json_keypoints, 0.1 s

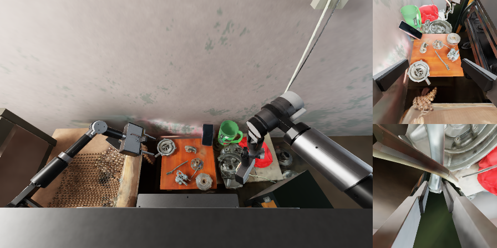R 374 -348 81, -19 -27 -95, 80 -60 1, 20. L 498 192 266, 1 -71 -71, -100 -1 0, 82. Base. Camera 146 0 1071, 52 1 -85, 0 -100 -1
{"right": {"points": [396.1, -315.9, 194.7, 357.6, -335.6, 81.0, 389.9, -359.8, 81.4]}, "left": {"points": [496.8, 276.7, 350.8, 447.4, 190.9, 265.9, 549.2, 192.4, 266.2]}, "base": [0.0, 0.0, 0.000]}

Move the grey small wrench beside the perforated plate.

{"right": {"points": [398.6, -309.4, 204.3, 363.5, -332.6, 90.7, 391.8, -351.9, 91.0]}, "left": {"points": [497.2, 277.7, 353.8, 447.9, 192.2, 268.6, 549.8, 193.7, 269.1]}}
